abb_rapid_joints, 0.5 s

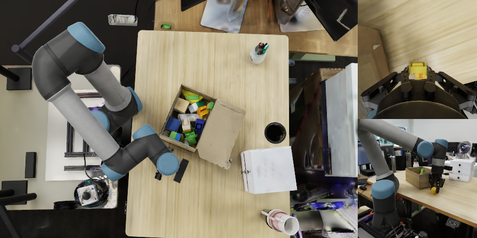R joints -233 -109 134 -108 -94 -28, 269 -161 28, -12 5 -99, -42 -91 1, 45. Camera 337 -203 1436, 0 16 -99, 100 -3 0
MoveAbsJ [-233.1,-109.2,133.8,-108.5,-93.6,-28.3], vmax, fine, tool0;
g_MoveTo 44.6;

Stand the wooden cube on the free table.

MoveAbsJ [-233.0,-109.3,133.3,-107.8,-93.6,-28.1], vmax, fine, tool0;
g_MoveTo 61.6;
